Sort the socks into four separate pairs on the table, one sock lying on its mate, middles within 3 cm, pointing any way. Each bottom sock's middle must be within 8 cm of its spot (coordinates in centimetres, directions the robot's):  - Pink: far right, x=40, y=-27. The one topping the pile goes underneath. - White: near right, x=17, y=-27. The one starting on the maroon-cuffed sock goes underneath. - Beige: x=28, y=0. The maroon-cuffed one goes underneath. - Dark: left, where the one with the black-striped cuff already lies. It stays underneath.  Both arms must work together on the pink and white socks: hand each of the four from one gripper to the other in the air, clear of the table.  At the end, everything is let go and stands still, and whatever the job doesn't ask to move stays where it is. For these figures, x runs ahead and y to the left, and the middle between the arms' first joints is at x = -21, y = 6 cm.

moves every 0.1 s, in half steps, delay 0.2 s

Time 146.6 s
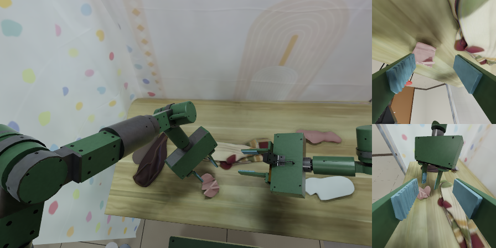C563 R518661294414546522524499597055e595553243 L493692294536589471576491565063e442564267

L494504502496508500500e516514503
L496504500497506499500
L496504500497504499500
L496504501497506499500
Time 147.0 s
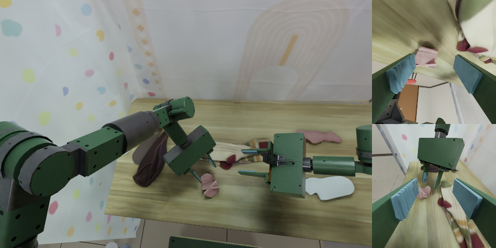C563 R518661294414546522524499597055e595553243 L492692295535588467579491560063e442567269

L496506501497508497500
L496504501497506497500
L494504502497506499500e513512501
L494504502497506499500e519512499
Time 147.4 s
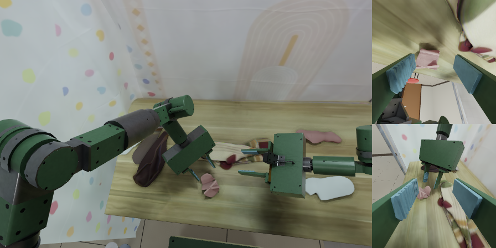C563 R518661294414546522524499597055e595553243 L491693295535587464582491557063e442569271

L496504500496506500500
L496504500496506500500
L496504501497508497500
L496502501
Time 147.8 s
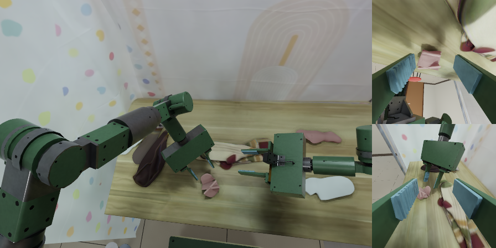C563 R518661294414546522524499597055e595553243 L490694296534585460584492554063e443571272

Le509502496
Le511500494
hold
hold
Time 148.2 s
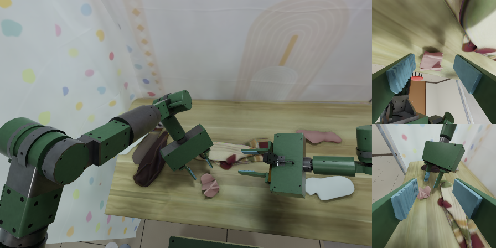C563 R518661294414546522524499597055e595553243 L489695296533585459585492552063e444572273

hold
L503508497506506500495
L505516496510510498495
L504516494509512496495
L505514496509510496500
